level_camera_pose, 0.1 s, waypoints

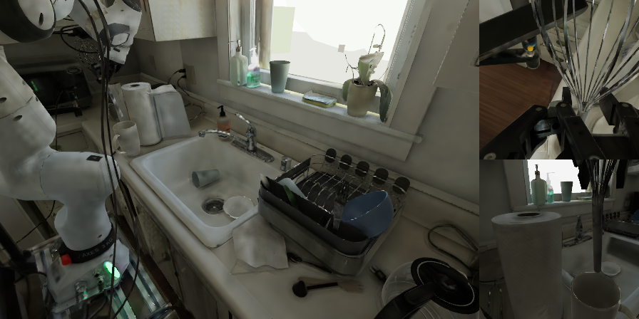R -551 233 971, -62 74 26, 40 1 92, 31. Camera 577, 0 54 84, 100 1 0
R362558493438574526540501592031

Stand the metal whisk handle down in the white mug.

R365573493438574526539500592000
